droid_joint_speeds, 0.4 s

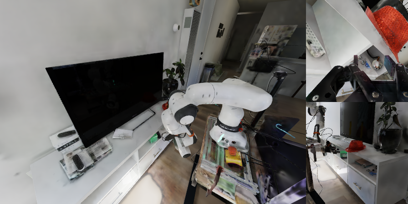R joints 36 89 -9 -114 -96 100 -24, 362 -143 154, 59 -81 -5, -51 -42 75, 53. Camera 163 674 958, 41 -74 -53, -87 -50 2

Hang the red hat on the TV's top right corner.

[-0.16, -0.03, -0.11, -0.04, 0.08, -0.07, -0.25, 0.40]
